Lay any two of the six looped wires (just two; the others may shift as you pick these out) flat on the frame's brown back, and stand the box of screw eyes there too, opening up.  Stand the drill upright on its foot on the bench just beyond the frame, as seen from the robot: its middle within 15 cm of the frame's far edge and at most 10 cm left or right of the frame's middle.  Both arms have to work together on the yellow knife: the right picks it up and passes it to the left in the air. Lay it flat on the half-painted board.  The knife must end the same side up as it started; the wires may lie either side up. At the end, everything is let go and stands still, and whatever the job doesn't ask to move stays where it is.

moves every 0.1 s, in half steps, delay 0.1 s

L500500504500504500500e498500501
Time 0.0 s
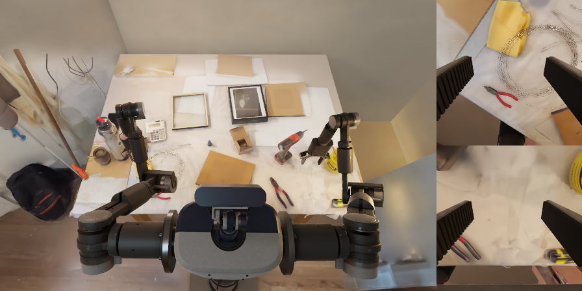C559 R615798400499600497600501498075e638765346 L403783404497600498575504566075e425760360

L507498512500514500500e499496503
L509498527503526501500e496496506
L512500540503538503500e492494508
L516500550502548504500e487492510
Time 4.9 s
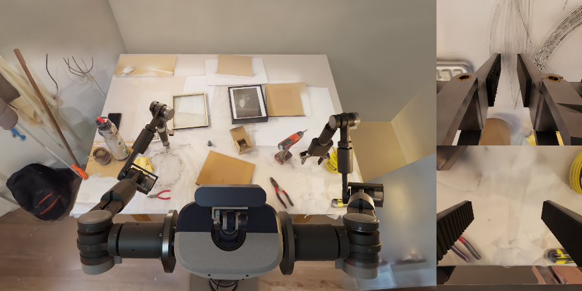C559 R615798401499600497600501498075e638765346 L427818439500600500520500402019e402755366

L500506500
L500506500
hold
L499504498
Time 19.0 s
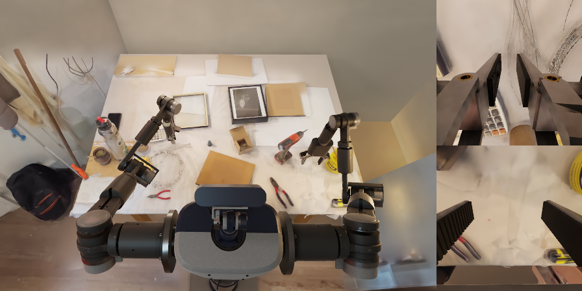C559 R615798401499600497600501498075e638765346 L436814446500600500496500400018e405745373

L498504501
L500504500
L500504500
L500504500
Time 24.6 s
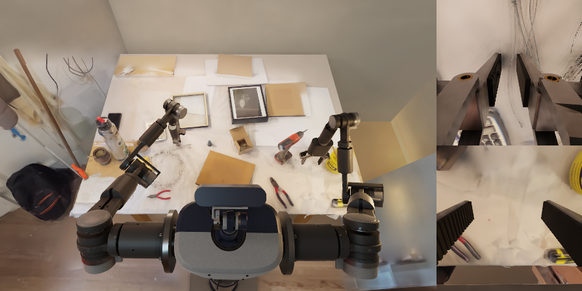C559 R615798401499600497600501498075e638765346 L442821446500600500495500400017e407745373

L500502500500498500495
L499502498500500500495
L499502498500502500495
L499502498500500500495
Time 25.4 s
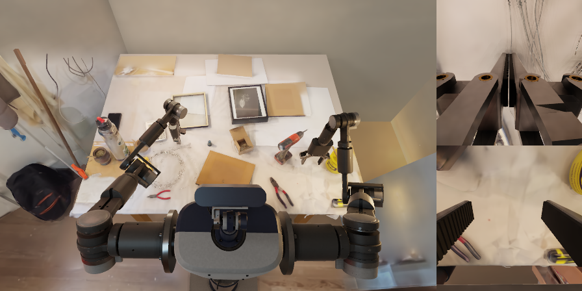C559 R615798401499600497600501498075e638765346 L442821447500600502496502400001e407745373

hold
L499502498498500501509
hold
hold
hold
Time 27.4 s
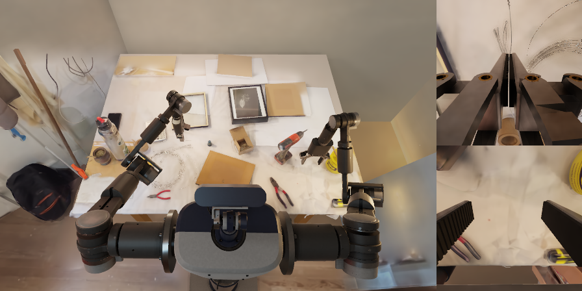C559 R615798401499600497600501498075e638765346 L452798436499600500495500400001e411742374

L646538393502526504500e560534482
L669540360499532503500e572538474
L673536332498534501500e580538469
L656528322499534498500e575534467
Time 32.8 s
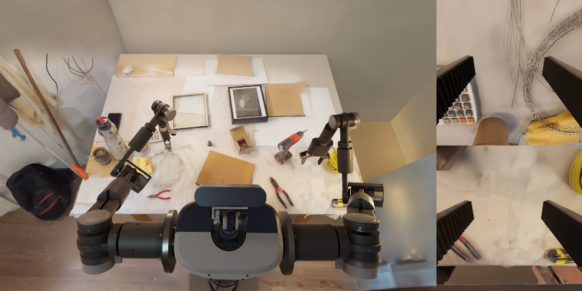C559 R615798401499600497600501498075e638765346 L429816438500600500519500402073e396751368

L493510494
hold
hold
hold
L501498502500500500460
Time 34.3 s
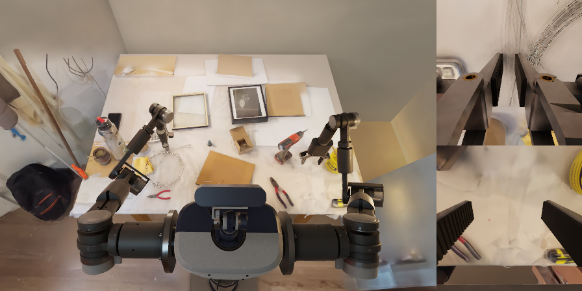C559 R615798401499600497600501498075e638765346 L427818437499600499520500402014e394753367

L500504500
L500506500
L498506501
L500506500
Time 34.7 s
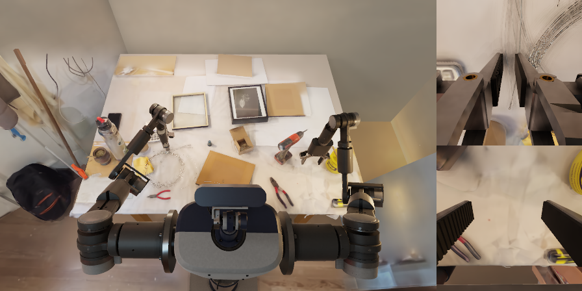C559 R615798401499600497600501498075e638765346 L427819437500600500519500402014e394753366

L500506500
L500504500
L500504500
L500506500
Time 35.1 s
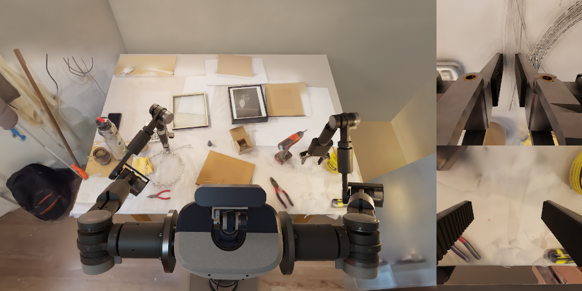C559 R615798401499600497600501498075e638765346 L427820437500600500520500402014e394753366

L500506500
L500500500
hold
hold
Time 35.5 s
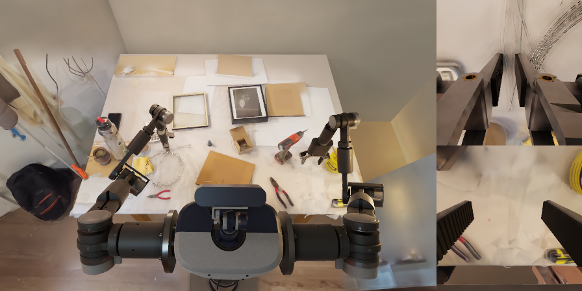C559 R615798401499600497600501498075e638765346 L427820437500600500519500402014e394753366

L500498500
L500496500
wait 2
L500502500
L500504500
L500504500500500500495
L500502500500500500495
L500500500500500500495
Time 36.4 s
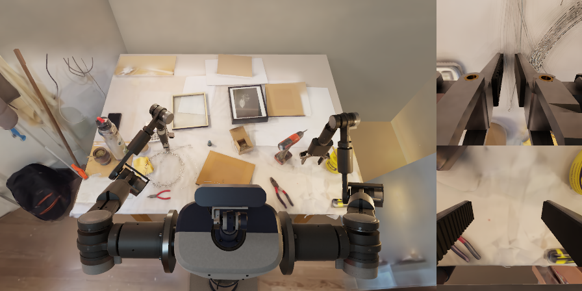C559 R615798401499600497600501498075e638765346 L427820437500600500519500402011e394753366

L500500500500500500495
L500500500500500500495
hold
hold
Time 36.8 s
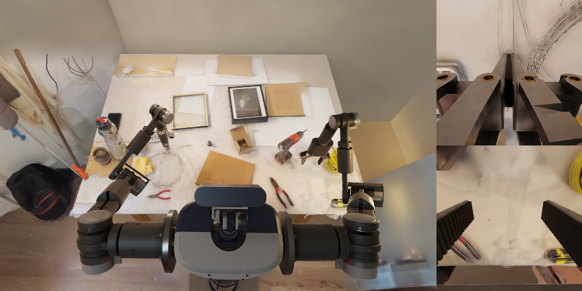C559 R615798401499600497600501498075e638765346 L427820437500600500519500402000e394753366

hold
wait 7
L500502500500498500505
L500504500498498501505
L500502500498500501512
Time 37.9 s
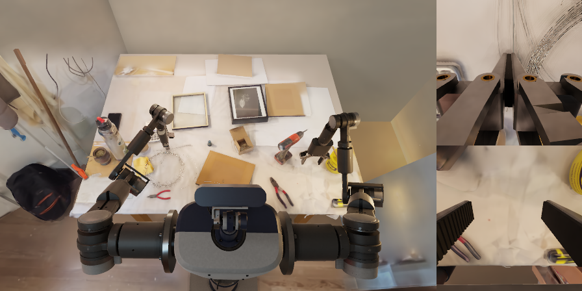C559 R615798401499600497600501498075e638765346 L427820437500600500520500402000e394753366

L500500500500500500512
L500502500500500500521
L500504500500500500514
L500502500500500500509
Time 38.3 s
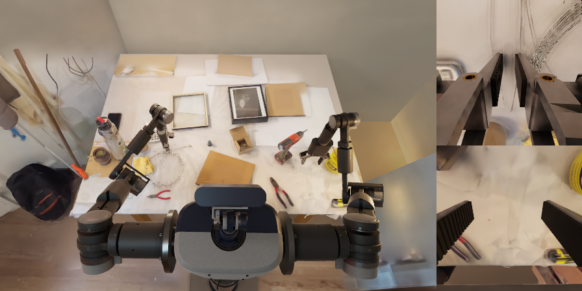C559 R615798401499600497600501498075e638765346 L427820438499600500520500402017e394753366

hold
hold
hold
hold
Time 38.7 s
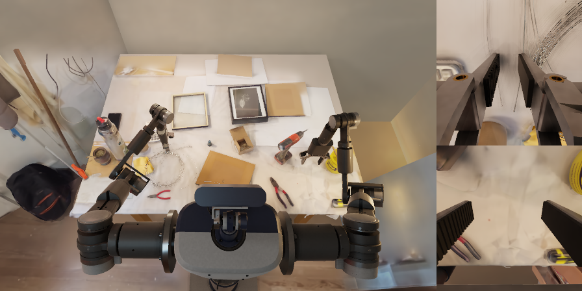C559 R615798401499600497600501498075e638765346 L427820438499600500520500402022e394753366

L500494500500498500500
L500488500500496500500
L500490506
L500496511
L499496513
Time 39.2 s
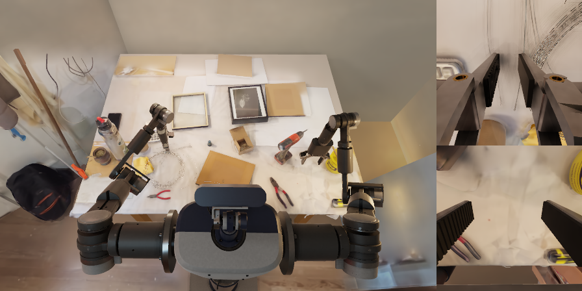C559 R615798401499600497600501498075e638765346 L426819438499600500522500402022e394752367

L500496511
L501498508
L501500508
L499500509
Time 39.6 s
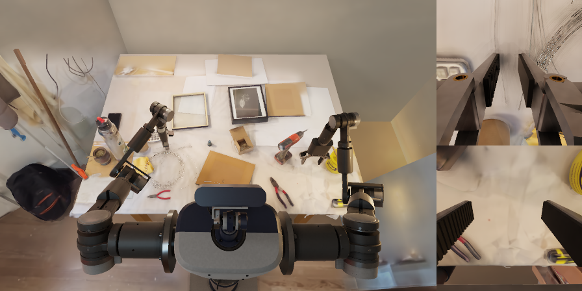C559 R615798401499600497600501498075e638765346 L426819440499600499522500402022e395751368

L501500508
L500500506
L500500506
L500500504
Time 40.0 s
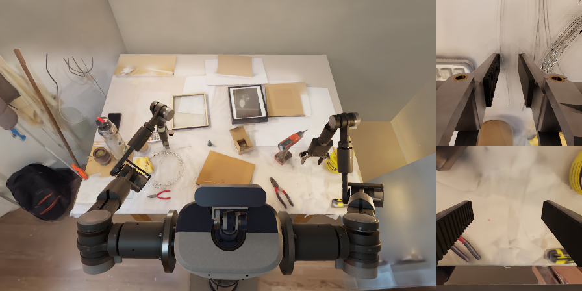C559 R615798401499600497600501498075e638765346 L426820441499600499522500402022e396750369

L501500502
L501502502
L501504502
L500504500
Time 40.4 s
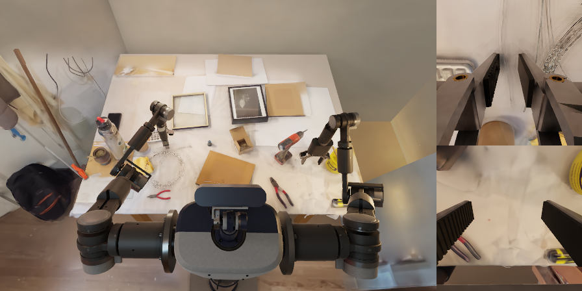C559 R615798401499600497600501498075e638765346 L426820442499600500522500402022e396750369

L502504499
L501504502
L500504500
L500504500
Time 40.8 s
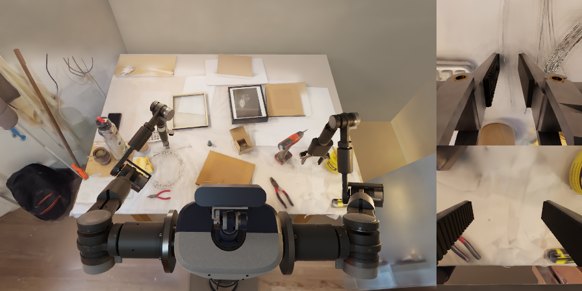C559 R615798401499600497600501498075e638765346 L426821442499600500522500402022e396750369

L500504500
L500504500
L502502499500500500495
L502502499500500500495
L500502500499500498495
L500502500500500500495
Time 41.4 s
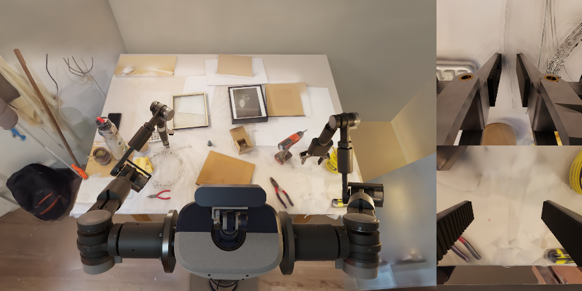C559 R615798401499600497600501498075e638765346 L426821442499600500522500402017e396750369

L500502500500500500495
L502502499500500500495
L501502497500500500495
L501502497500500500495
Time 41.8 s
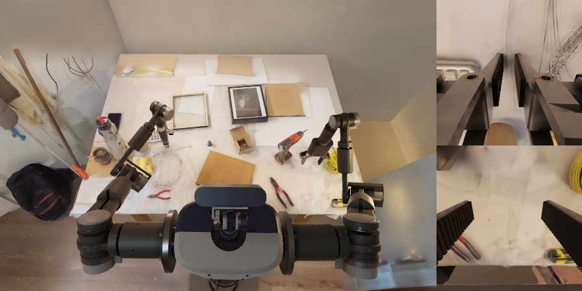C559 R615798401499600497600501498075e638765346 L426821443499600501522501402012e396750369

L499502498500500500495
L507500497499500498495
L504500498499500498495
hold
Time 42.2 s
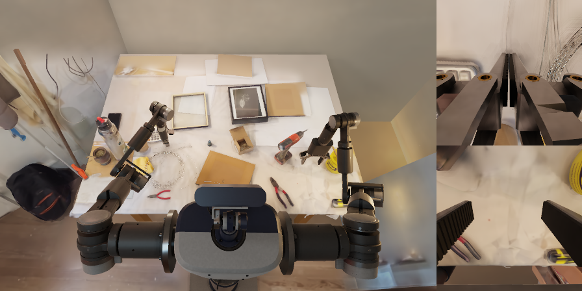C559 R615798401499600497600501498075e638765346 L426821443500600501522502403001e396750369

hold
hold
L499502498500500500509
L500502500
L502500499
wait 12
L499502498500500500490
L499502498
L502500499
hold
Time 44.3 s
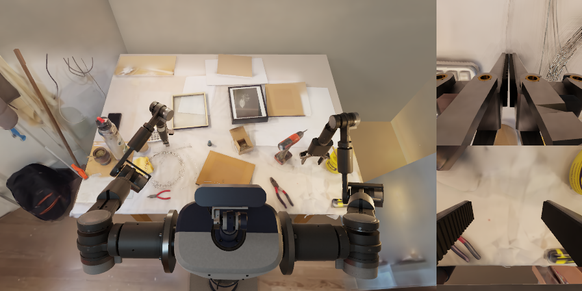C559 R615798401499600497600501498075e638765346 L426821443500600502522502402001e396750369

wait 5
L500480500
L502460499
L516436491
L532422482
L545412477
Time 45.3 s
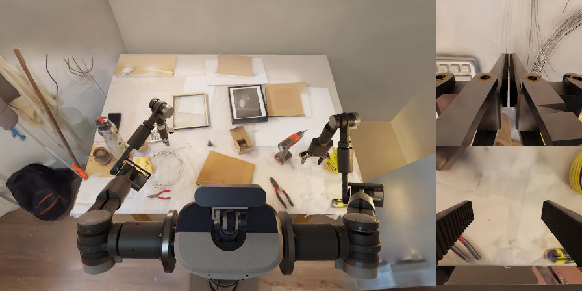C559 R615798401499600497600501498075e638765346 L428812440499600500522500403001e396748370

L550408470
L533446486
L513484501
hold
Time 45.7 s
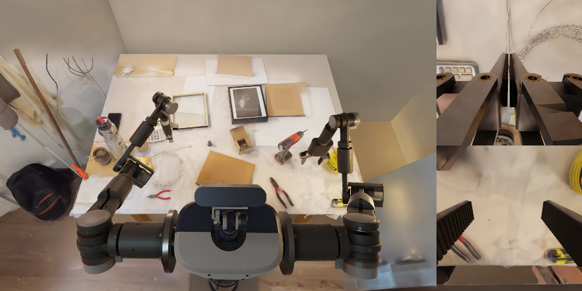C559 R615798401499600497600501498075e638765346 L436798436500600501522501402001e400746372

hold
L518504492498504501499e509502501
L568518470499514503499e532510498
L630534437499526503499e557524491
L676544403499538503499e581532486
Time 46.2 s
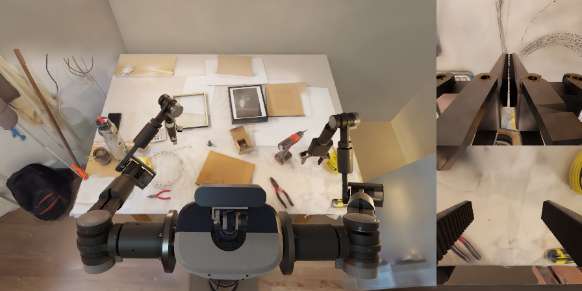C559 R615798401499600497600501498075e638765346 L445800431498600500516500401001e404747371

L697542374499544503499e594534480
L695534356499544498499e598530474
L675524353498542496499e590526471
L636512374500534496499e574518475
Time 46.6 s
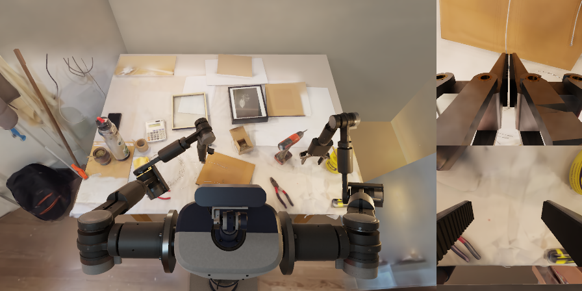C559 R615798401499600497600501498075e638765346 L484808405497600500486500401001e421754367

L583504420501520497499e547510483
L532502467499508498499e520504492
L508498492
hold
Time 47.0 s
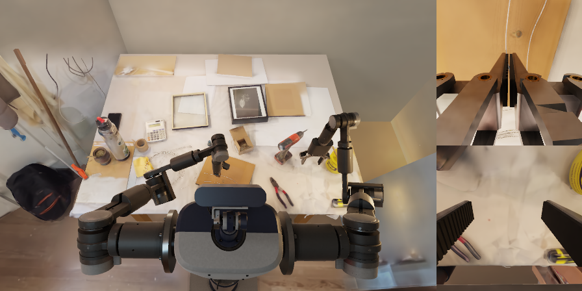C559 R615798401499600497600501498075e638765346 L499809391500600500473500404001e430756364

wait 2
L501512502
L502524504
L499530503
L499528503501502502499e508518484
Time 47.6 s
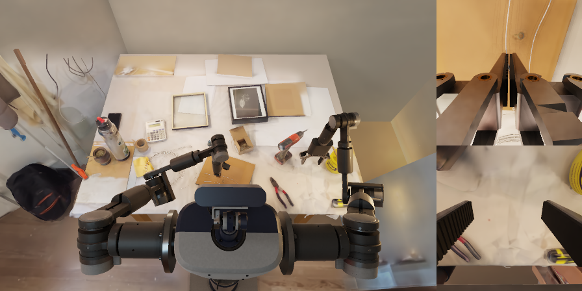C559 R615798401499600497600501498075e638765346 L500812391501600500473500404001e430757363

L501528502e511520480
L505518496
L499506498
hold
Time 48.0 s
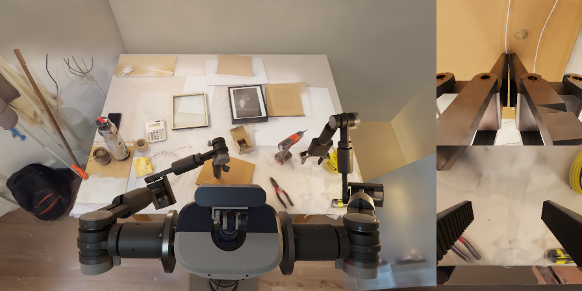C559 R615798401499600497600501498075e638765346 L499817392499600500473500404001e431760361

L500500500500500500514
L500500500500500500514
L500500500500500500512
hold
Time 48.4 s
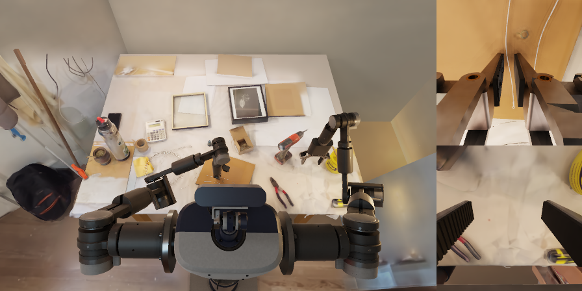C559 R615798401499600497600501498075e638765346 L499817392499600500472500404012e431760361

hold
hold
hold
L493456499500496500540
L484414498499492498540
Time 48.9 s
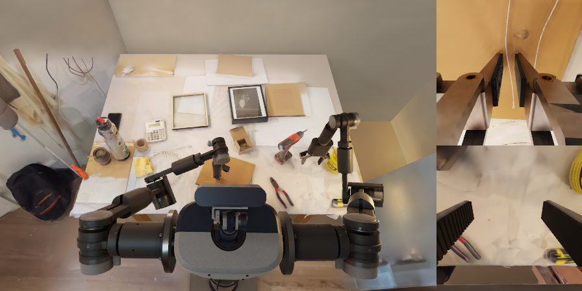C559 R615798401499600497600501498075e638765346 L499815392499600500473500404020e431759361

L474400500500488494540
L462404498501482491524
L459406500501480491513
L456408499500480494505
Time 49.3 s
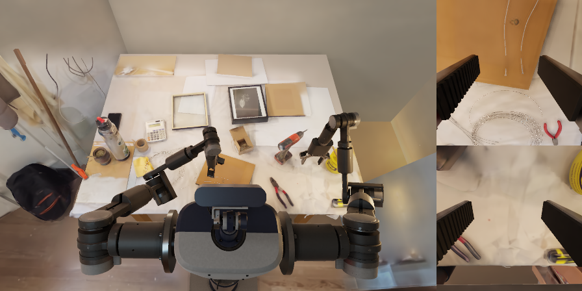C559 R615798401499600497600501498075e638765346 L492795391503600500485500401066e430756364

L458406498501480491500
L461406499501480491500e471458534
L479446502500490496500e471464529
L489484509
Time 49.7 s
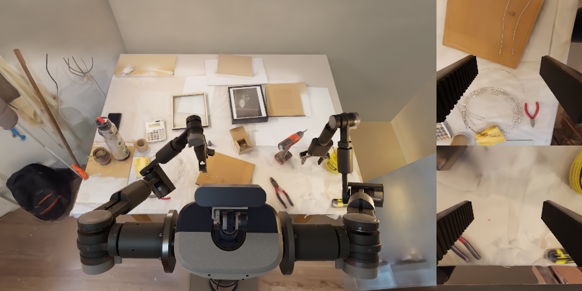C559 R615798401499600497600501498075e638764347 L484777390508600499499499400068e427751368

hold
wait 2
R531474487494500500500
R564448476489500500500
R578436478488500498500
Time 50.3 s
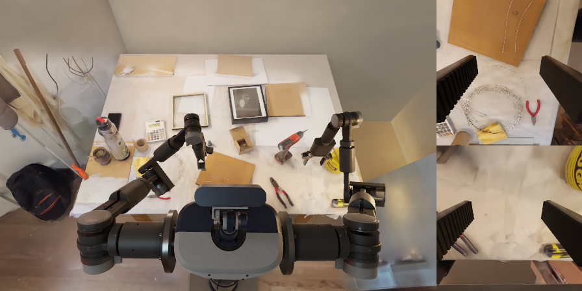C559 R619795398499600493600501499075e641762347 L483776390508600500499500400068e426750369

R577436477487500499500
R577436477488502498500e568436506
R576436475488500498500e572432500
R582434474488500496500
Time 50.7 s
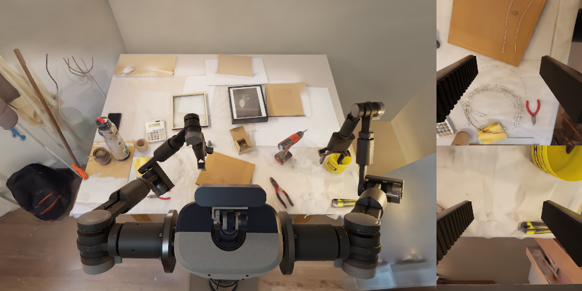C559 R634782392499599483600501499075e652751350 L483776390508600500499500400068e426750369

R581434475488502498500
R545462488493502499500
R513488499
Re509494496
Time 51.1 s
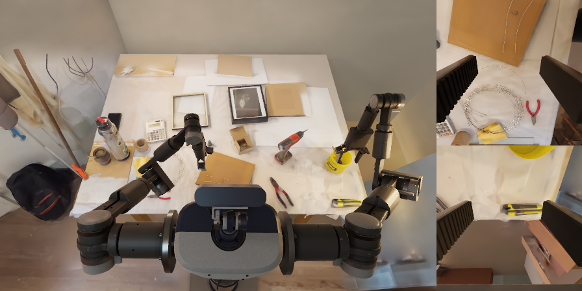C559 R646771388500597476600499499075e661741350 L483776390508600500499500400068e426750369

Re508494494
hold
hold
hold
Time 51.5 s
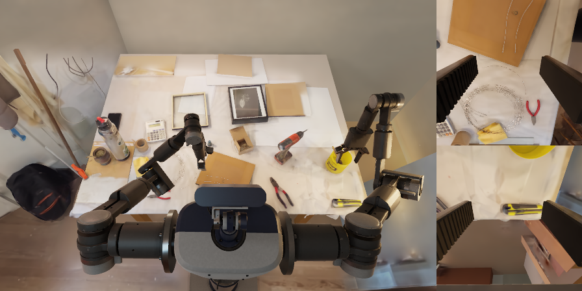C559 R646772388501597476600499499075e662741349 L483776390508600500499500400068e426750369

R499506498501502502500e504504494
R500522494500512506500e505518485
R501542487498528510500e504536472
R502558480496540510500e505550459
R506572472495550513500e507560445
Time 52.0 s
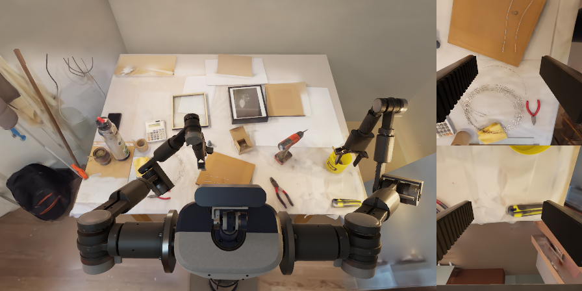C559 R646777387492597476599504484075e662746345 L483776390508600500499500400068e426750369

R512580462493560514500e509566429
R521586452490568513500e511568417
R532584446488572512500e513564408
R542578439487574510500e513556401
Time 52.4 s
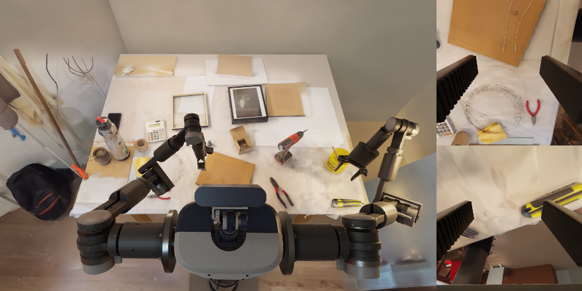C559 R649793380472594481579511440075e664759331 L483776390508600500499500400068e426750369

R552572433485574506500e515548396
R560562431486572502500e515536396
R563550433486566502500e514526403
R562536435487558501500e513516412
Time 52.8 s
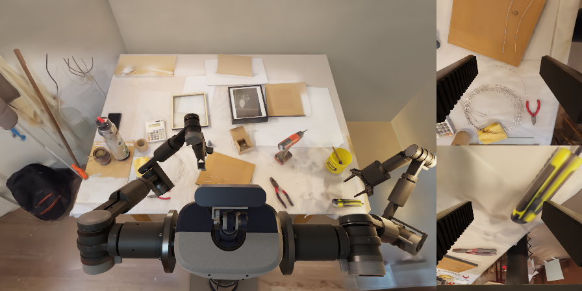C559 R660807367460591491535506407075e667768311 L483776390508600500499500400068e426750369

R553524445490548498500e510510426
R541516457492536497500e507504445
R524510475496520500500e504502468
R509504490498506501500e504500488
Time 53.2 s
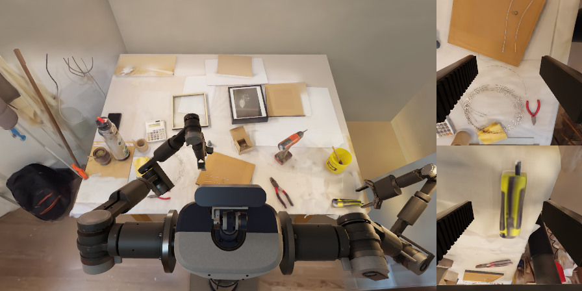C559 R670811358459591499503500400075e669770298 L483776390508600500499500400068e426750369

hold
hold
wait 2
R496512500500500500481
R493522499499502498481
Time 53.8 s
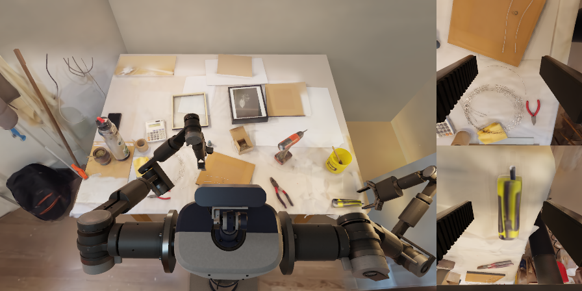C559 R671812357460591499502500400072e669770296 L483776390508600500499500400068e426750369

R490526498500502500487
R488528498
R488528496
R490520498
